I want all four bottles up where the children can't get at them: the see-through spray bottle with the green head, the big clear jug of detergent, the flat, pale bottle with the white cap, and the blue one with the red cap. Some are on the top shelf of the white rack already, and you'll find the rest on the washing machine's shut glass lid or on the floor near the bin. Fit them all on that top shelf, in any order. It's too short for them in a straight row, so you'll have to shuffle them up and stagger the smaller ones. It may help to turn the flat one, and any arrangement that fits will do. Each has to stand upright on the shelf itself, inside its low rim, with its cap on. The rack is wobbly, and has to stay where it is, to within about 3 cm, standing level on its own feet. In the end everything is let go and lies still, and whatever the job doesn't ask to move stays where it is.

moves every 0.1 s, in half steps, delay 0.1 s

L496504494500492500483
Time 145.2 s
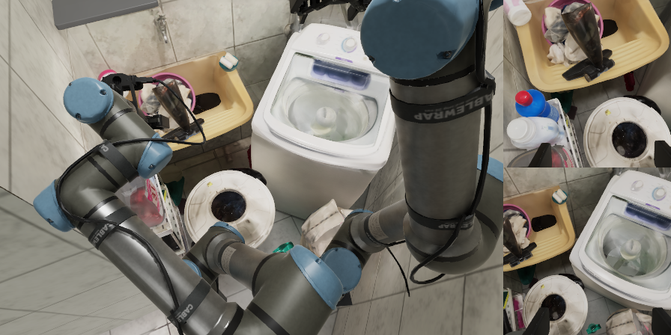C561 R531588378495587549599500510088 L424662368495587549600501509088

L493506488500484500483
L484514473502466502483
L476518462504456502500
L469526448504438502500
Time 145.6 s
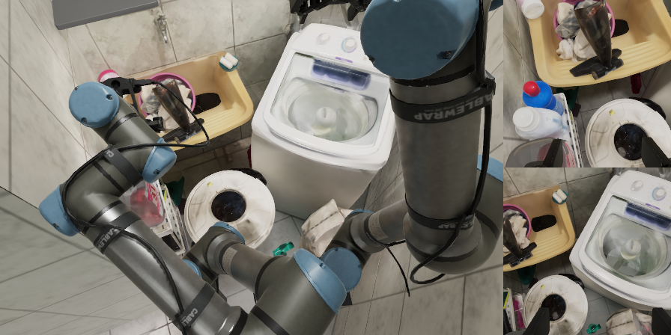C561 R531588378495587549599500510088 L422664364486587548596501526071

L464528442504430502500
L464530442504428502500
L465528444506432502500
L471524452504442502500
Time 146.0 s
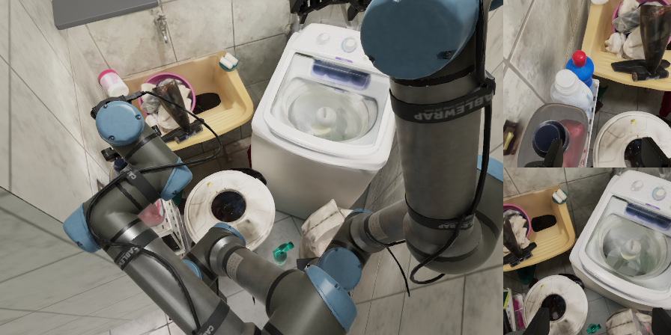C561 R531588378495587549599500510088 L415669354466585539577501564071

L475520456504448502500
L480516467502460502500
L484514471502466500500
L489510479502476500500
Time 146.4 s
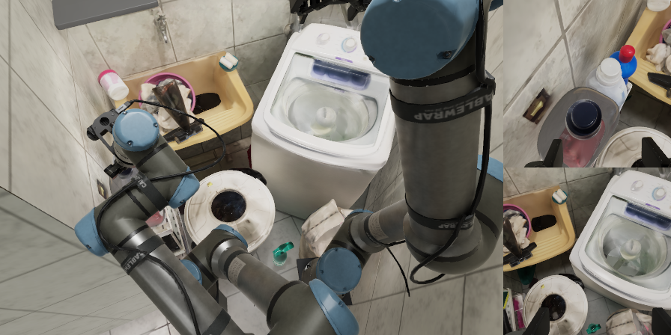C561 R531588378495587549599500510088 L411672347455584530555500583071

L491508485502482500500
L497506492500492500500
hold
hold
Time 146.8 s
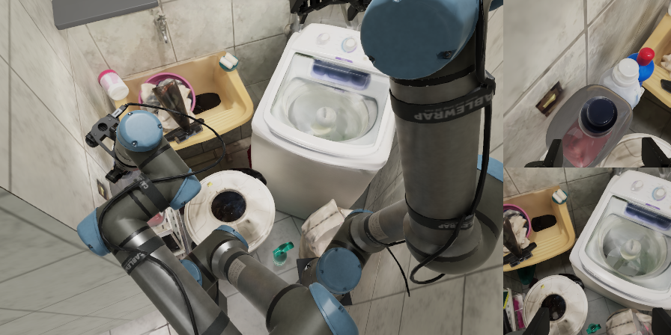C561 R531588378495587549599500510088 L410673345453584526549500587071

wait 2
L492512505
L483522509
L471544516500502502500
L465554518
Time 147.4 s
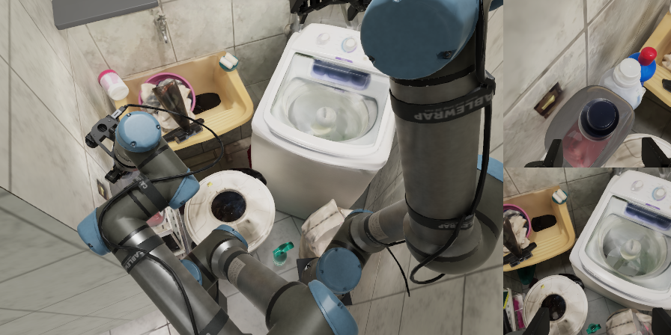C561 R531588378495587549599500510088 L408677346453584526549500587071

L465560520
L469552518
L479540513
L483530509
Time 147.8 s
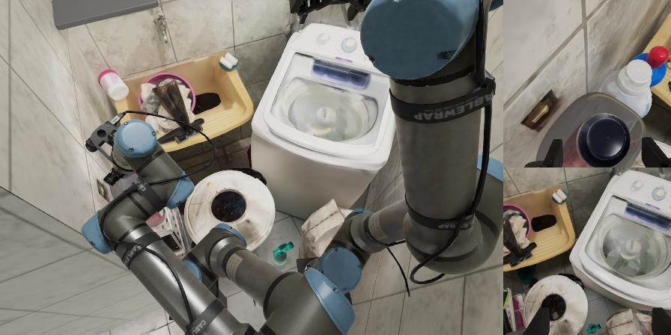C561 R531588378495587549599500510088 L403685349452584527550501587071

L492514503502500500460
L496506502500500500460
L500500500500500500460
L500498500500500500460
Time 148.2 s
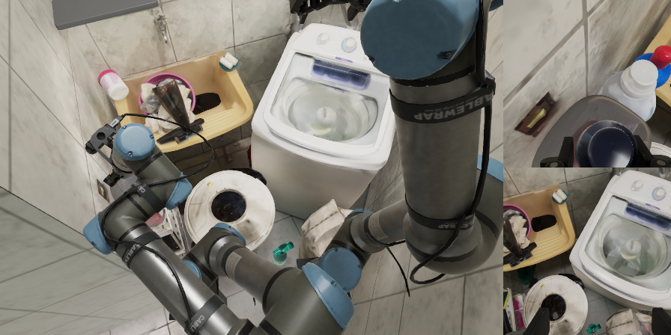C561 R531588378495587549599500510088 L401688350452584527550500587048

L500500500500500500460
L500500500500500500460
L500500500500500500460
hold
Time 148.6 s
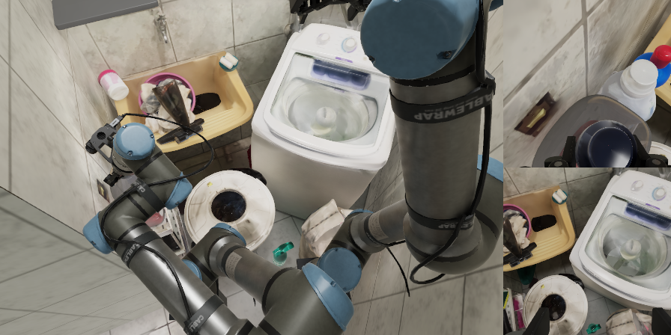C561 R531588378495587549599500510088 L401688350452584527550500587048

hold
hold
L502492494
L505482490500498502490
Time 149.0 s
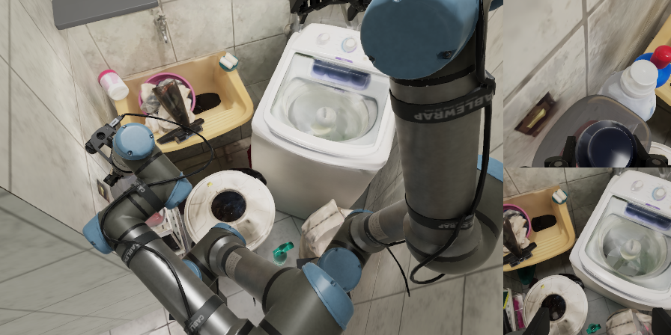C561 R531588378495587549599500510088 L401688350453584527550500587048

L508484470500494502490
L511488457500490502490
L511500453500490500490
L510504465500492500490
